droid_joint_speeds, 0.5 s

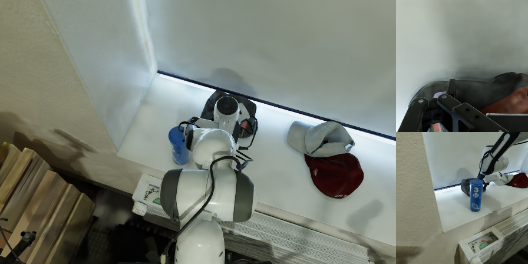R joints -4 40 -6 -106 6 157 5, 679 -119 43, 19 -5 -98, 32 95 2, 88. Camera 49 4 1311, 45 -1 -89, 0 -100 1

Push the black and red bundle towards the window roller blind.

[0.00, 0.00, 0.00, 0.00, 0.01, 0.01, 0.00, 0.00]
